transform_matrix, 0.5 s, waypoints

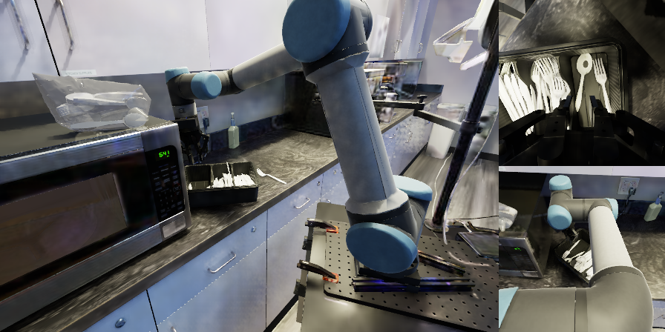R 625 -124 168, -9 -3 -100, 94 31 -9, 21. Camera 192 589 493, 28 -87 -41, -95 -30 -2
matrix: -0.315 0.945 -0.090 0.625 0.949 0.313 -0.030 -0.124 -0.001 -0.095 -0.996 0.168; gripper: 0.021

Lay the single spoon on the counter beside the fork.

matrix: -0.445 0.889 -0.111 0.624 0.896 0.441 -0.059 -0.140 -0.003 -0.125 -0.992 0.082
